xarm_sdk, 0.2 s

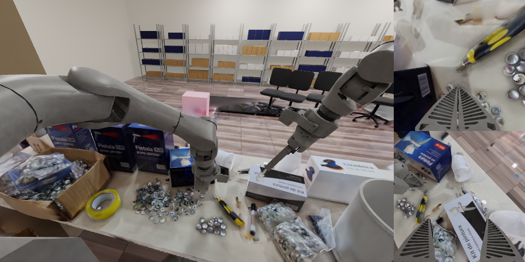R 246 -292 223, 26 22 -94, 64 -77 0, 119. L 249 -10 18, 23 -2 -97, -97 8 -23, 0. Base. Camera -229 25 635, 86 -1 -51, 0 -100 1
right.set_servo_cartesian([246.0, -291.5, 223.1, -179.9, -20.2, 40.0])
right.set_gripper_position(845)
left.set_servo_cartesian([249.4, -9.9, 18.0, -166.9, 0.2, -94.8])
left.set_gripper_position(0)
base.move(0.0, 0.0, 0.0)

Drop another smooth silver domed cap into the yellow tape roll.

right.set_servo_cartesian([245.9, -291.5, 223.0, -180.0, -20.2, 40.0])
left.set_servo_cartesian([242.6, -15.3, 17.9, -167.0, 0.1, -94.7])
